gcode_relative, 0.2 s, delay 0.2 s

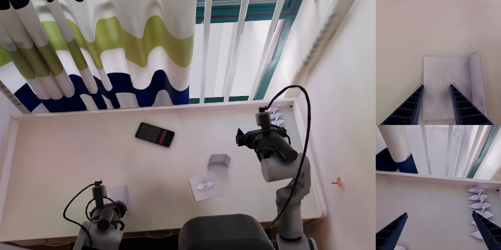R 535 -227 192, 80 11 -59, 13 -99 1, 103. L 341 309 13, 58 7 -81, 18 -98 4, 45. Camera 41 34 1228, 45 -2 -89, -7 -100 -1

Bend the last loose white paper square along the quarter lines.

T2 G91 G1 X0.9 Y-3.3 Z1.1 A4.2 B0.6 C0.1 S36.4
